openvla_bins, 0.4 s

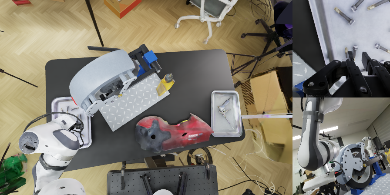R -409 145 781, -8 0 100, -100 -4 -8, 23. Camera 904, 13 -17 -98

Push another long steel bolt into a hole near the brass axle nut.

127 128 143 129 128 128 69
